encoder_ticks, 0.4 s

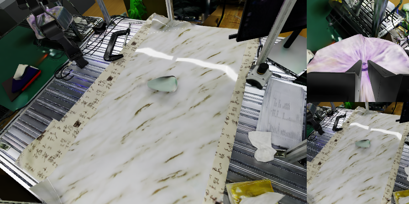R joints -17 54 86 -87 -3 8, 172 -42 307, 56 -11 -82, -37 -92 -13, 7. Camera -968 161 686, 48 -28 -83, -71 -68 -18
1858,2665,3027,1055,2012,2141,7

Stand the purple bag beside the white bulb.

1651,2616,2993,1050,2032,2149,0
